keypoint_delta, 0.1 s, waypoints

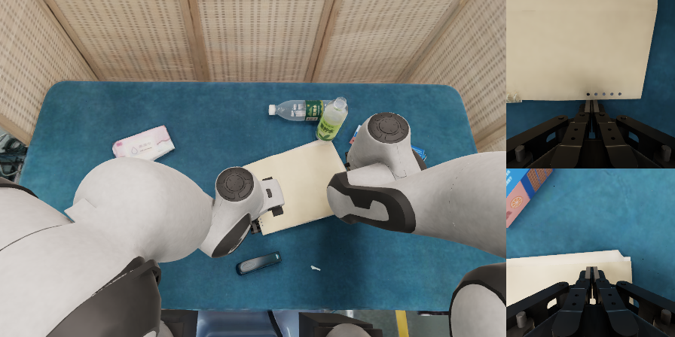R 293 808 275, 14 99 3, 28 -1 -96, 1. L 12 862 188, 11 99 4, 28 1 -96, 1. Camera 883, 2 93 36, 100 -2 0

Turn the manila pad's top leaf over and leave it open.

R509493496501500499499500507 L504506503499500502501500494
